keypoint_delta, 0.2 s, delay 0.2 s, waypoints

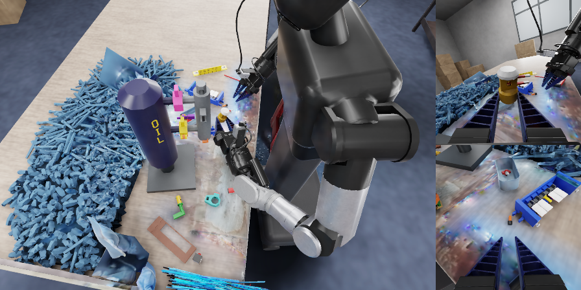R 87 852 797, -66 67 -34, -43 2 90, 26. L 17 735 584, -32 -12 94, 91 25 34, 34. Camera 887, 0 85 53, 100 0 0

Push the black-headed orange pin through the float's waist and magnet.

R493504496490495506495494498 L500501500470491488532508512
